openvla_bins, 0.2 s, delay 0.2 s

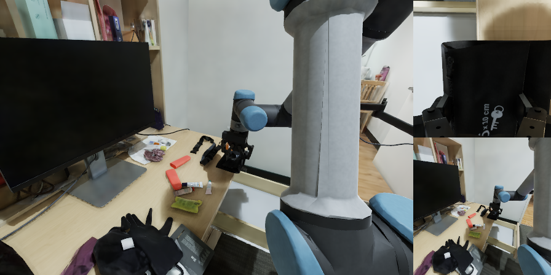R 122 101 827, -6 89 45, -91 -23 35, 56. Camera 533, 6 -89 -46

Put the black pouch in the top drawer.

136 161 134 128 128 128 50
